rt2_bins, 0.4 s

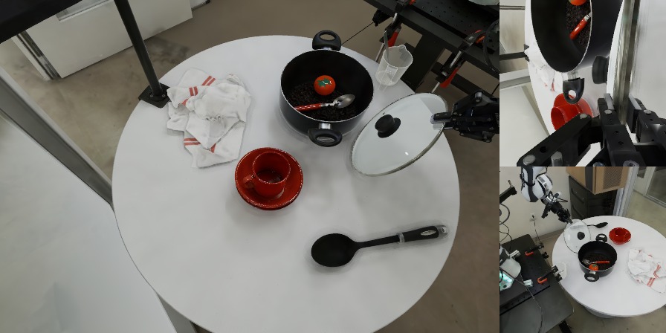R 458 160 194, 32 -70 -64, -22 60 -77, 15. Camera 1010 170 758, -30 -33 -90, -73 68 -1

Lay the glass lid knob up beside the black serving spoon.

0 119 153 96 119 125 127 246
